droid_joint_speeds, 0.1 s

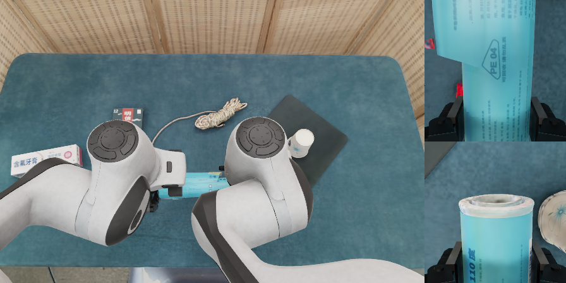R joints 9 -9 15 -151 4 143 62, 385 -83 152, 0 0 -100, -100 -5 0, 41. L joints -9 -13 -11 -155 -4 142 25, 373 121 155, 0 0 -100, -100 -6 0, 41. Camera 233 -21 857, 36 1 -93, 3 -100 0

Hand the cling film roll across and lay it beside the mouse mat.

[0.00, 0.00, 0.00, 0.00, 0.00, 0.00, 0.00, 0.98, 0.00, 0.00, 0.00, 0.00, 0.00, 0.00, 0.00, 0.89]
